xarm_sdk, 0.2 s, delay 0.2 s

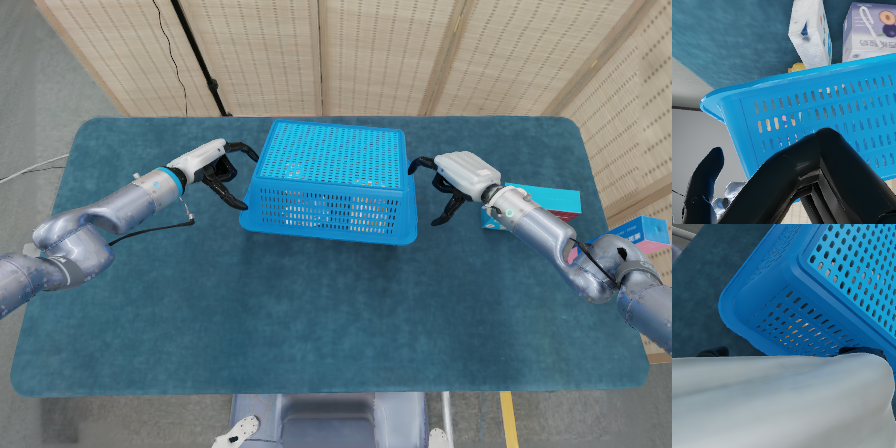R 534 -181 215, -16 61 -78, 92 37 11, 100, tips -12 71 137, -19 158 139, -24 80 87, -36 83 68, -53 81 63. L 551 155 228, -14 -83 -54, 99 -8 -13, 100, tips 5 65 139, 17 156 141, 23 76 89, 35 81 71, 51 82 61. Camera 220 -12 840, 38 0 -93, 2 -100 1
right.set_servo_cartesian([533.6, -181.3, 214.6, 172.3, -38.3, 116.9])
right.set_gripper_position(800)
right.move_thumb(-12.0, 71.3, 136.8)
right.move_index(-18.8, 157.5, 138.7)
right.move_middle(-23.9, 79.9, 86.6)
right.move_ring(-35.5, 82.6, 68.0)
right.move_little(-52.9, 81.3, 63.2)
left.set_servo_cartesian([551.0, 155.1, 227.7, -166.5, 56.0, 96.5])
left.set_gripper_position(813)
left.move_thumb(5.5, 65.5, 138.6)
left.move_index(16.8, 156.0, 140.6)
left.move_middle(23.0, 75.5, 88.7)
left.move_ring(34.8, 81.3, 71.1)
left.move_little(50.7, 81.7, 61.0)

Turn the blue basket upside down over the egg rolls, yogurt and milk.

right.set_servo_cartesian([534.5, -171.2, 221.0, 170.6, -38.7, 119.2])
right.set_gripper_position(842)
right.move_thumb(-12.0, 71.7, 136.6)
right.move_index(-18.8, 157.4, 138.7)
left.set_servo_cartesian([548.7, 141.5, 233.1, -167.6, 57.6, 94.1])
left.set_gripper_position(850)
left.move_thumb(5.4, 66.3, 138.3)
left.move_index(17.0, 155.3, 140.8)
